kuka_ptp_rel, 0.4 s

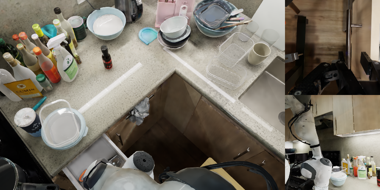R joints 10 4 -1 -166 85 161 14, 297 50 -6, 8 34 -94, 100 3 9, 34. Camera 173 30 1000, 34 -32 -88, -68 -73 0

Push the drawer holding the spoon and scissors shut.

PTP_REL {A1 -2.25, A2 11.94, A3 -0.96, A4 4.13, A5 16.53, A6 -5.11, A7 -22.02}
GRIP(33.7)
